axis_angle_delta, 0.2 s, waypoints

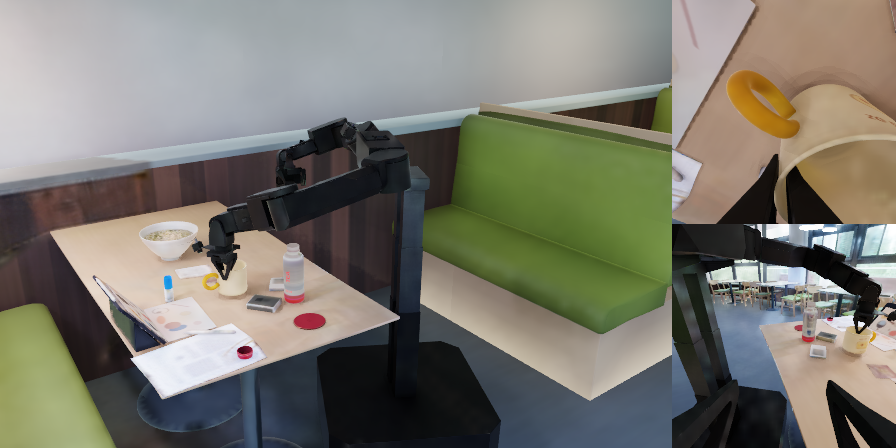R 374 -318 228, -16 99 -2, 99 16 0, 70. L 617 184 79, 0 8 -100, -43 -90 -7, 5. Base. Camera 475 1933 879, -11 -93 -34, -99 12 0

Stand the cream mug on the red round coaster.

right position: 0.0 0.0 0.0; gripper: 7.2
left position: 0.1 -0.4 1.4; rotation: -0.21 -0.34 -0.92 0.4; gripper: 0.0
